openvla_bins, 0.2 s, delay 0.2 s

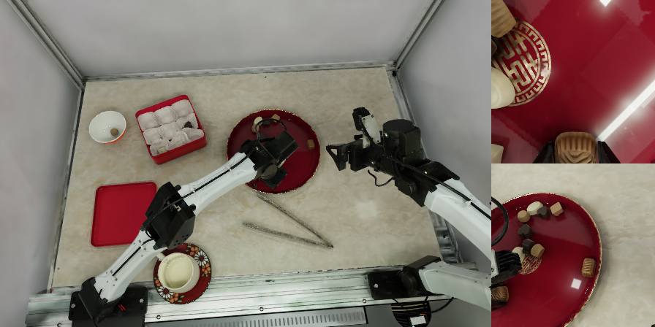R 263 -52 832, -44 -33 83, 89 -30 35, 90. L 78 33 975, 19 19 96, 74 62 -27, 31. Camera 927, 0 -40 -92

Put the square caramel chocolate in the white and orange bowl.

128 128 128 128 128 128 255 114 108 109 131 128 121 78
